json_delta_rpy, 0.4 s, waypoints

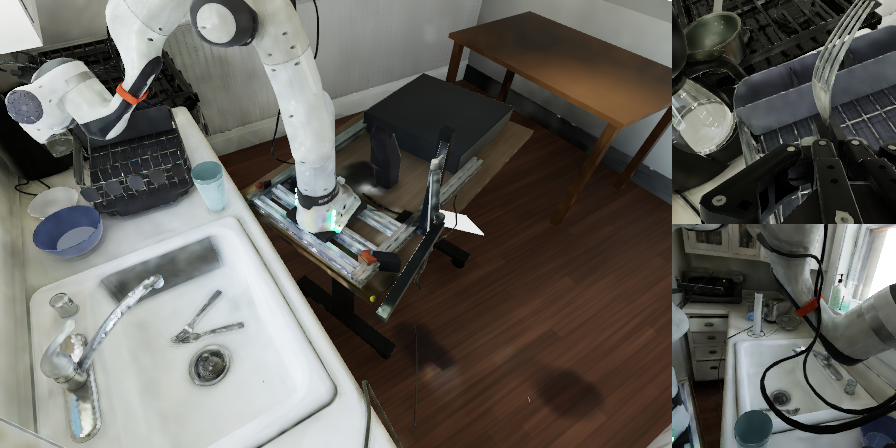R 328 -585 255, -44 -71 -54, -75 63 -21, 6. Camera 596 597 864, -51 -44 -74, -66 75 0

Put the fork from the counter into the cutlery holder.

{"arm": {"position": {"x": -10.8, "y": -29.7, "z": 12.9}, "rotation": {"roll": -0.3, "pitch": 4.2, "yaw": 4.4}, "grip": 0.00}}
